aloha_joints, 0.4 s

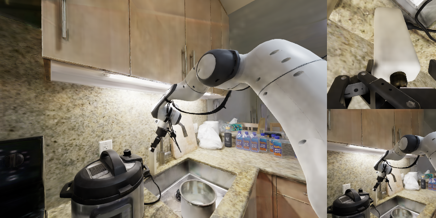R joints -22 30 4 -95 29 135 -75, 720 -175 318, 34 27 -90, -60 80 1, 79. Camera 110 327 588, 71 -71 1, -71 -71 -2
[-0.391, 0.532, 0.074, -1.649, 0.510, 2.363, -1.302, 1.00]

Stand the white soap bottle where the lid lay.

[-0.385, 0.560, 0.077, -1.622, 0.496, 2.388, -1.272, 0.95]
